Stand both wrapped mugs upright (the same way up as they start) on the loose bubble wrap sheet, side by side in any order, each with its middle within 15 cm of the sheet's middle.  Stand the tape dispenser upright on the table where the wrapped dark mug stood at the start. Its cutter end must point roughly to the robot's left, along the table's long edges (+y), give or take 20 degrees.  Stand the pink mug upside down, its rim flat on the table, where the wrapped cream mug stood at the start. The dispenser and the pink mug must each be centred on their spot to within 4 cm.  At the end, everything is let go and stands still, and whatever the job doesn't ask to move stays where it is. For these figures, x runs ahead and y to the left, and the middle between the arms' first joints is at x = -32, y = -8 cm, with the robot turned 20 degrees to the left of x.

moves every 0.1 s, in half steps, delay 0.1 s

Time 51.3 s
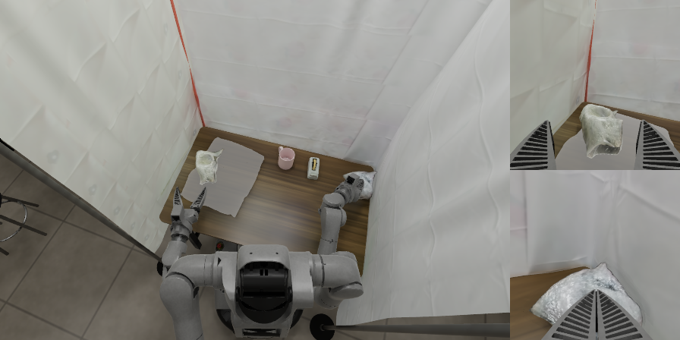C562 R629817401566550556572478434000e550789279 L429795387508519598599488494119e442761220

R489500499500496500500
R487500499
R485502500
R490502501
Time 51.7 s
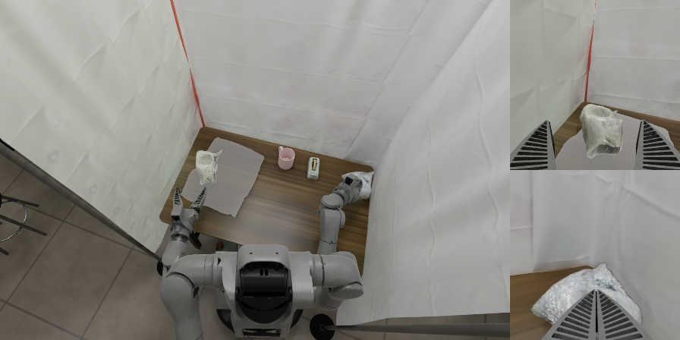C562 R627817401565549557573478436000e550789277 L429795387508519598599488494119e442761220

R489500499498498501500
R487500497
R485502498
R491502498498498501500
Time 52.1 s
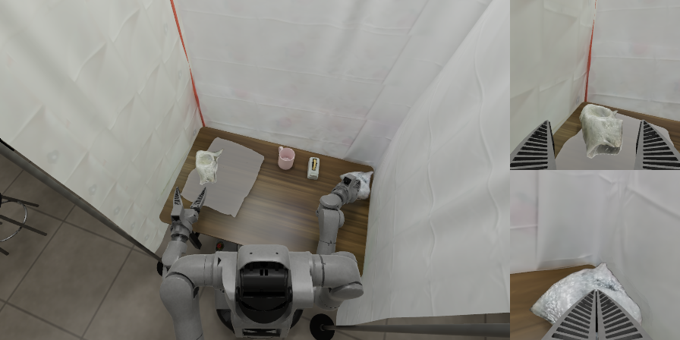C562 R625817401565550557574477436000e550789277 L429795387508519598599488494119e442761220

R491502498
R489502499498498499500
R485502498
R491502498
